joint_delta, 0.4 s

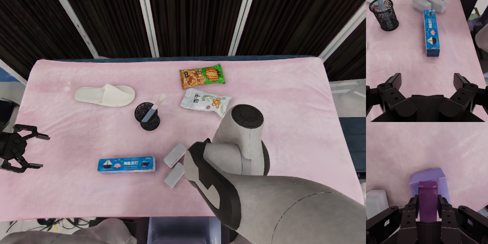R joints 4 -17 24 -169 28 146 -1, 274 -108 104, -11 10 -99, -66 -75 0, 28. L joints -3 -2 57 -141 -22 106 109, 267 463 173, 2 -64 -77, -100 -3 1, 85. Camera 125 -26 853, 36 5 -93, 5 -100 -3

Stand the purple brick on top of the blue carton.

R543495547551504459597482
